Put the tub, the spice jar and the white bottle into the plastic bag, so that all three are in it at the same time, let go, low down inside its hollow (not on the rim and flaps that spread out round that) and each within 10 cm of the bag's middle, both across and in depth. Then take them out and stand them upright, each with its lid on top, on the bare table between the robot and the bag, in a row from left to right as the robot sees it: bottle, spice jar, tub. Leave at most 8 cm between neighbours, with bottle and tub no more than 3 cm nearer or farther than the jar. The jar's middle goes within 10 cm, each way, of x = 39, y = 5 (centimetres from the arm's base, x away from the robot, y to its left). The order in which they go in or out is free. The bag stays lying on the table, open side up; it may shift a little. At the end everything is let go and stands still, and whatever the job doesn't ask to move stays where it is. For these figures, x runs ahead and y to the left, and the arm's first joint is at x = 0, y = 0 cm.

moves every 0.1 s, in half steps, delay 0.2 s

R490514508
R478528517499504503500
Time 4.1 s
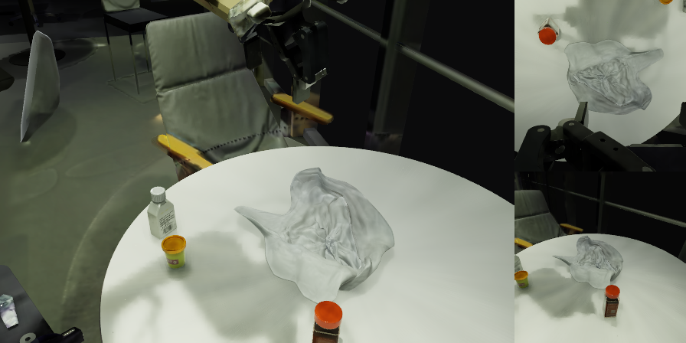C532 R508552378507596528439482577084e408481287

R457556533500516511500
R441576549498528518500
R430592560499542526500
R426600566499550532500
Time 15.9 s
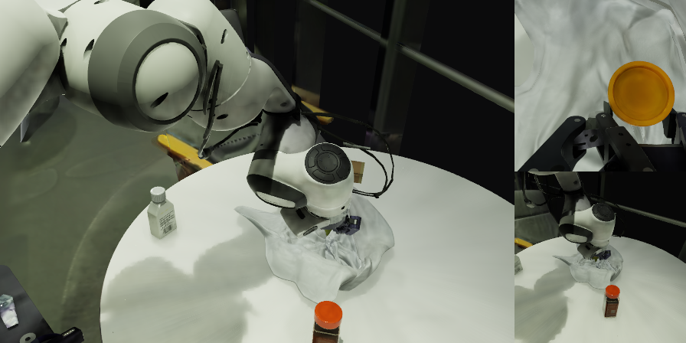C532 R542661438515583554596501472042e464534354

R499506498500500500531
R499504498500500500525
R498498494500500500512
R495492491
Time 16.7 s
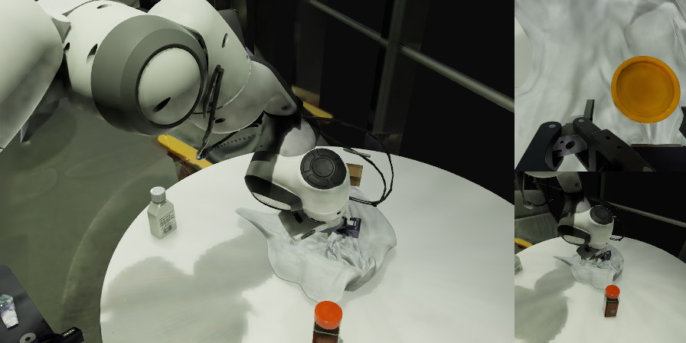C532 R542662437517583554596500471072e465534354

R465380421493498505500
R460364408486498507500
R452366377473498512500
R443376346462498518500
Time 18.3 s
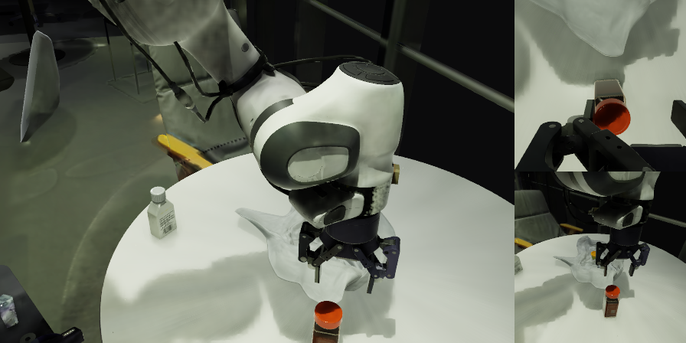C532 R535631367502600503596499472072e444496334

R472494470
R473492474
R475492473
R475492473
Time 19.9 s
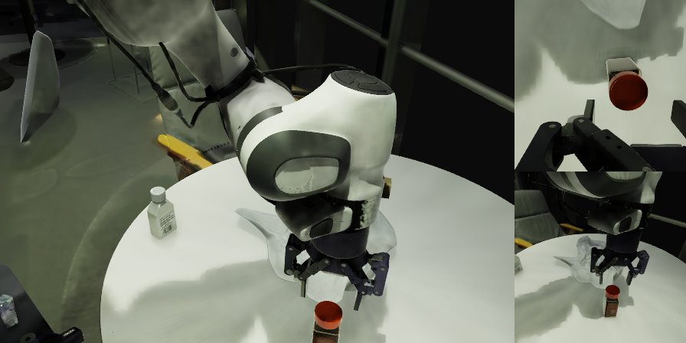C532 R530631361499600501596501471072e443493330

R506504500
R506504500
R506504500
R506504500
R507504502
R505502502
R503502501
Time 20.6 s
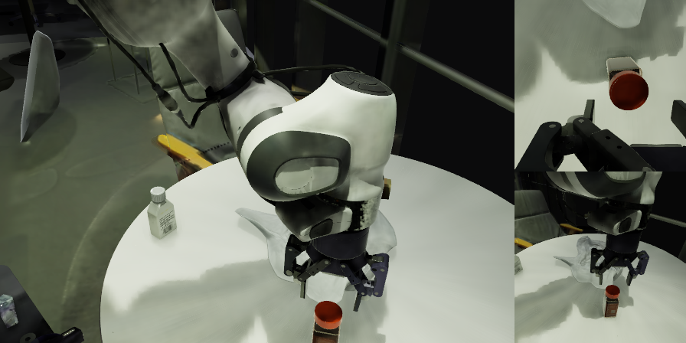C532 R530632361499600501596501471072e443493330

R501500502
hold
hold
hold
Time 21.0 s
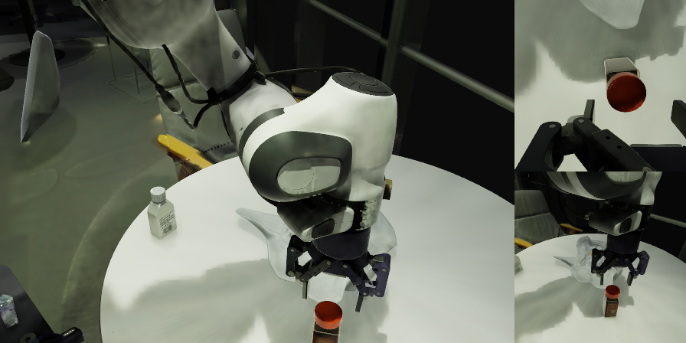C532 R530632361499600500596501471072e443494332

R500520504
R499542509
R501556508
R503564509
R507558508
R511546507
R511528507506498498500
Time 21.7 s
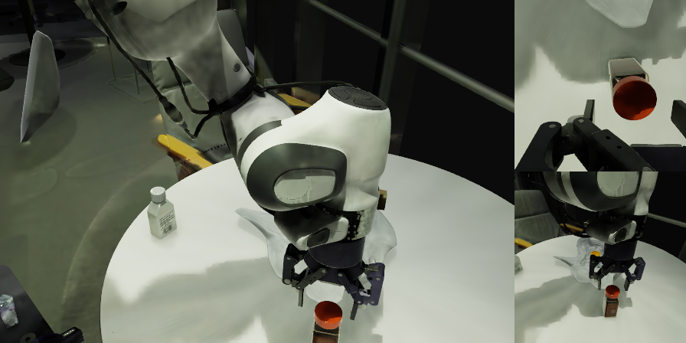C532 R529638361498600498596501470072e444496335

R509514507506498498500
R508506510508498497500
R507504508508498497500
R505504509508498497500
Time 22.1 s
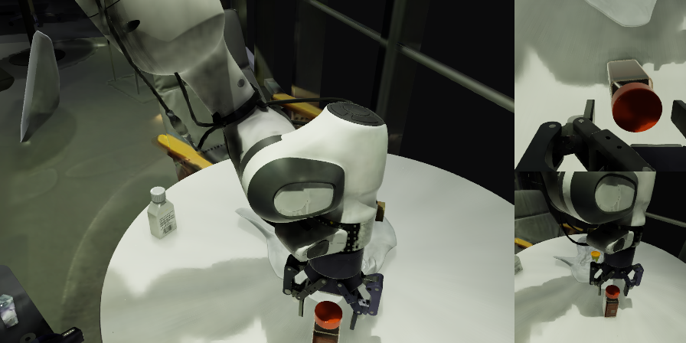C532 R529642361499600496596500470072e446499338

R505504507508500497500
R504504505506500498460
R501504502504500499460
R499504498502500499460
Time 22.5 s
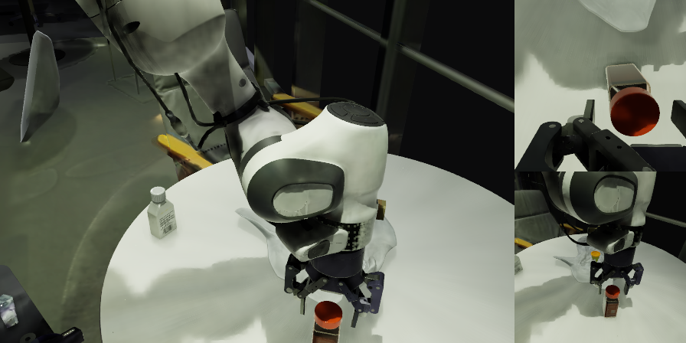C532 R530642362500600498596500471072e446499338

R497502499502500499460
R495502498500500500460
R495502498500500500460
R495502498500500500460
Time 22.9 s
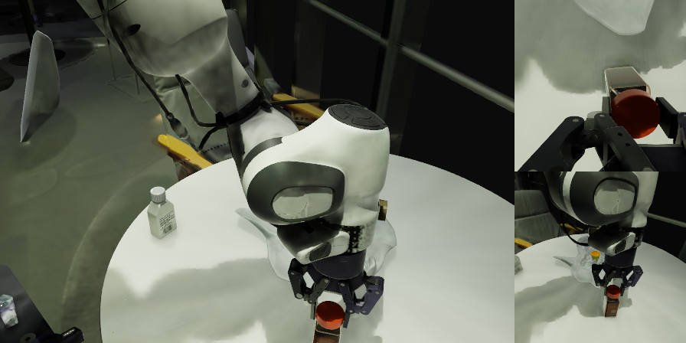C532 R531642362500600500596500471044e447499337

R495502498
R496480495
R495460491
R494420500
R493380509
R489358557501494502490
R484350600501492504490
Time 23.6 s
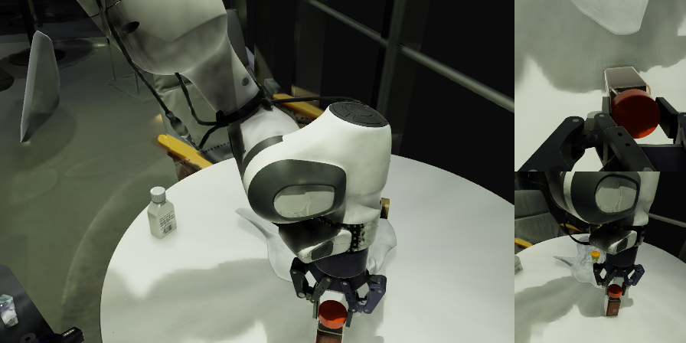C532 R532640362501600500596499471044e446498336

R484372640500490504490
R490396659496488501490
R498428667492488501490
R505452671489486500490
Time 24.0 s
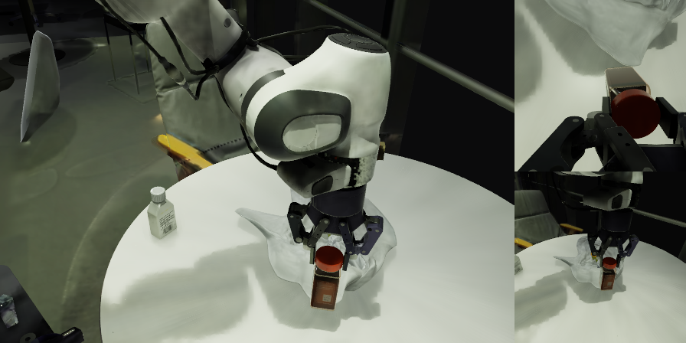C532 R530622378500600504597501476044e440493333

R515482669487488499490
R522502671486488497490
R524530653488492496490
R523548637490496497490
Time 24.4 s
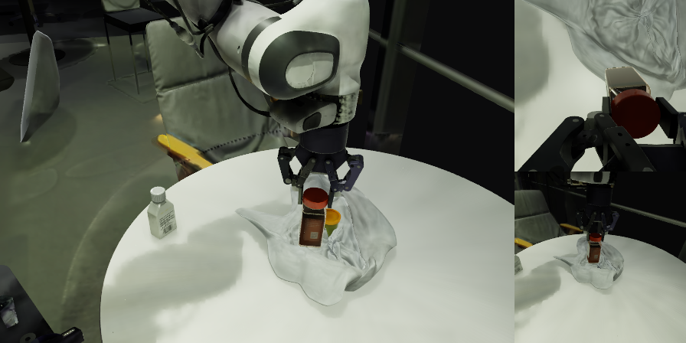C532 R527614405499600505599502485044e440498340

R521554590491500499490
R520550554492504501490
R519524523494506502490
R516500509496506501490
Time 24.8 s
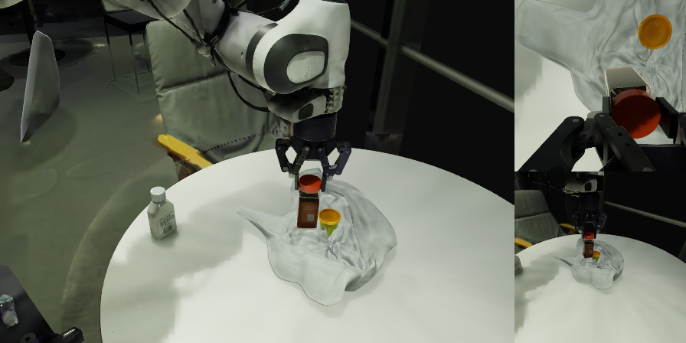C532 R528623424500600502600500491044e443509352

R510482505496506501490
R506474504498506501490
R502474506499506503490
R501478504497506503490
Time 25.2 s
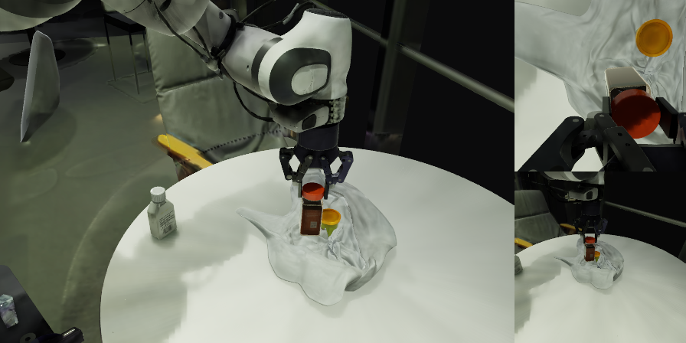C532 R530627425501600501600499490044e445514355

R501480502
R503486501
R504494499
R502500495
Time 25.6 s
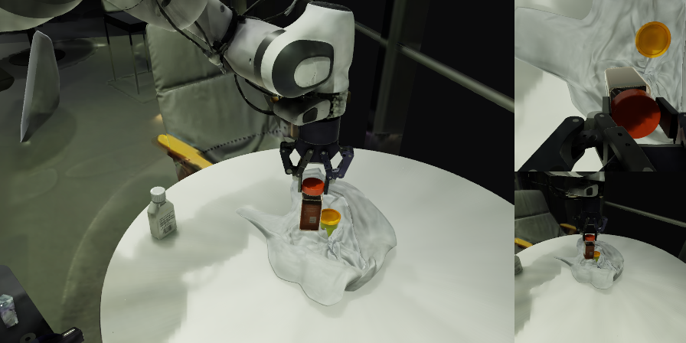C532 R530625426499600501599501488044e445514355

R502504495
R502504495
R502504495
R502504495
R500504496
R501502497
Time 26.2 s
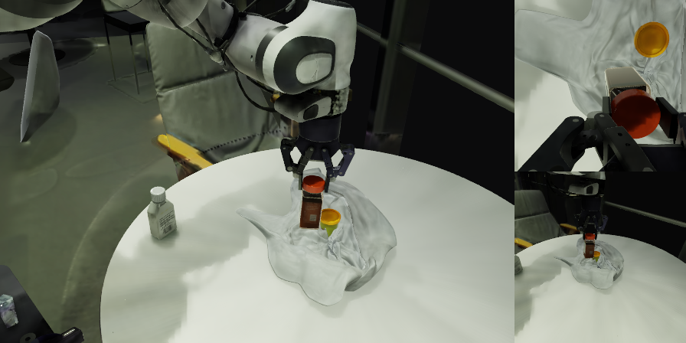C532 R530624426499600501599501487044e445514355

hold
hold
hold
hold
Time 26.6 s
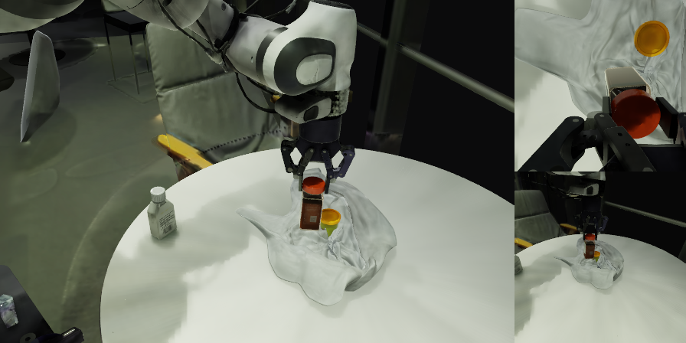C532 R530624426499600500599501487044e445514355

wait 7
R508522499
R515544499
R515576501
R514598503
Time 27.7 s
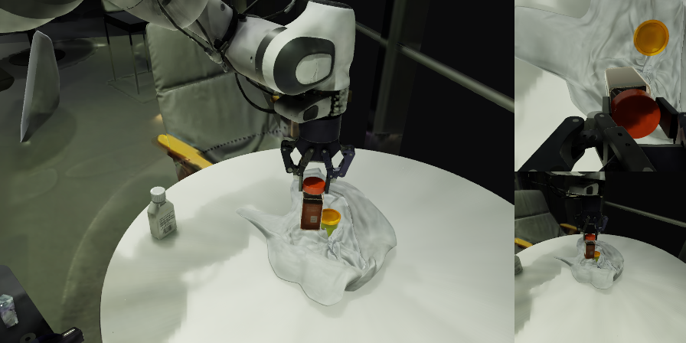C532 R530625426499600499599501488044e445515355

R508596510
R502582516507500502490
R499556522508500504490
R500534523510500505490
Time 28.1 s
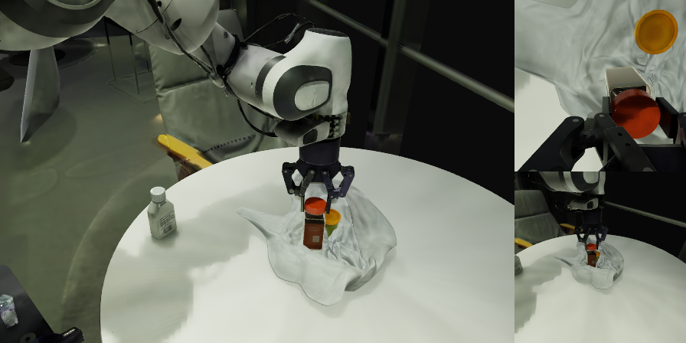C532 R532637424501600496599498488044e447519358

R500516523510502505490
R502508523511502507490
R501508521511502507490
R501508519511502507490
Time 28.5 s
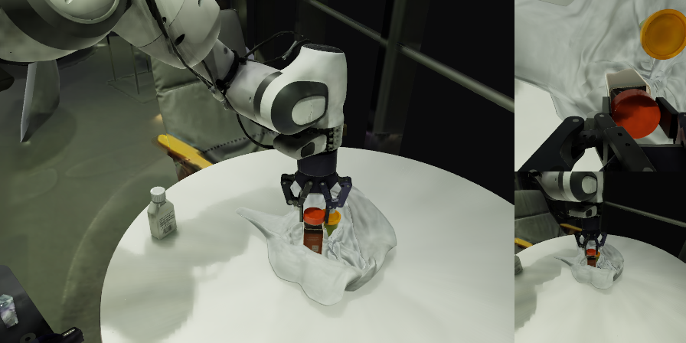C532 R532642424502600495599497489044e447522360

R499508520510502505490
R499508520510502505490
R499508515508500505529
R500508511506498504529
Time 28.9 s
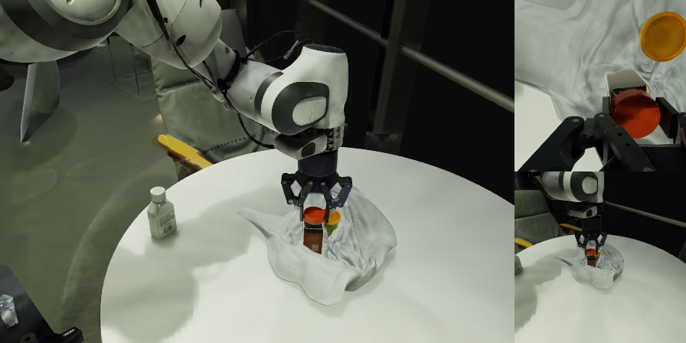C532 R532642425501600497599498488044e448523360

R500508504503498503529
R499506503500498500524
R500502500499498498512
hold
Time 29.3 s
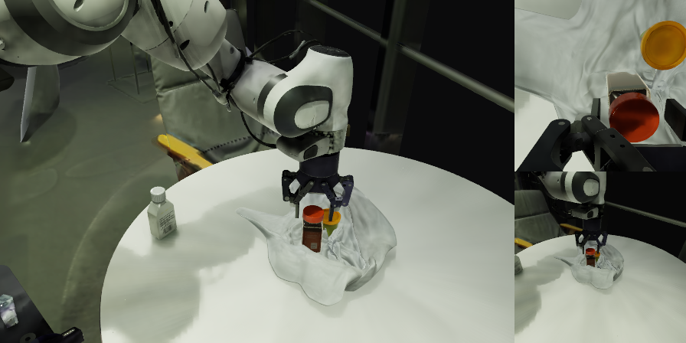C532 R532643426499600500599501487067e449523360

R499496498
R499496498
R499496496
R499496496
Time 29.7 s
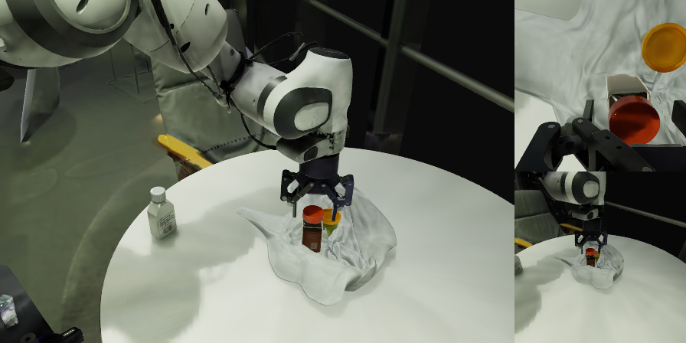C532 R532644427500600500599500488073e449524360

R499496496
R499496496
R499496496
R500496494
R496478495
R494460496
R460432502
R427410505
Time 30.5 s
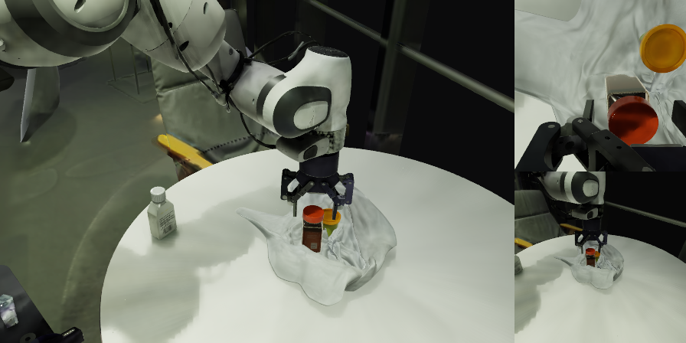C532 R532643427501600500599499488073e448523360

R376408510498496505500
R341414508497490503500
R318432503495484504500
R310448500494480502500
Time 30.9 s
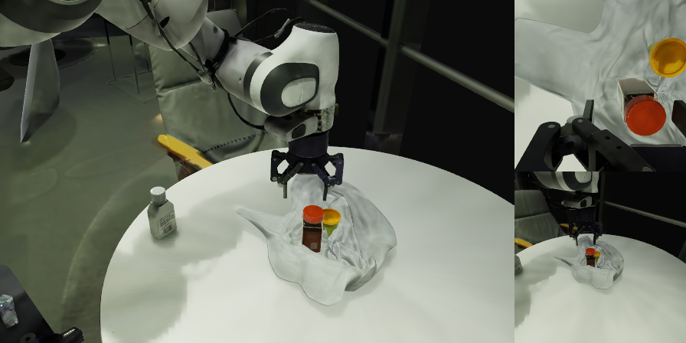C532 R524633432501600502600499491073e442517358

R315464500496478500500
R321474500497478499500
R324484503497478499500
R325490505497478499500
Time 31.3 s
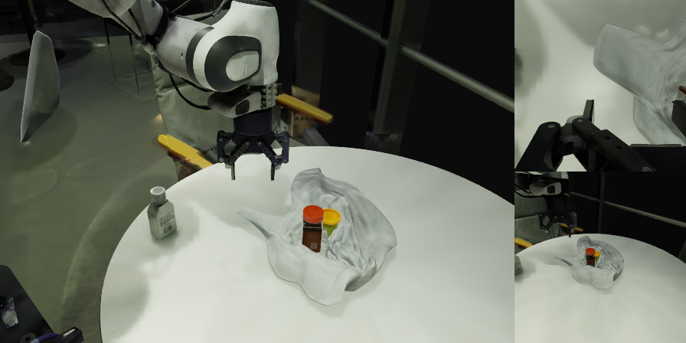C532 R497625437499600501600501503073e430506354

R326496509499476496500
R330502512499476496500
R352510508499482498500
R372518507499488498500
